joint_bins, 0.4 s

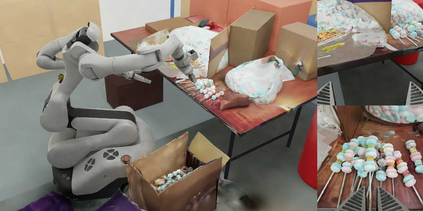R joints 63 -34 -109 -100 150 -33 -46, 598 37 707, 45 28 -85, 40 -91 -8, 16. L joints 127 -4 -9 -163 -5 17 -6, 341 267 625, 93 2 -35, 1 -100 -2, 119. Camera 165 -1605 1674, 11 82 -56, 99 -13 0

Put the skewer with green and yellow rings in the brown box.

129 134 122 133 126 131 134 37 128 128 128 128 128 128 128 253
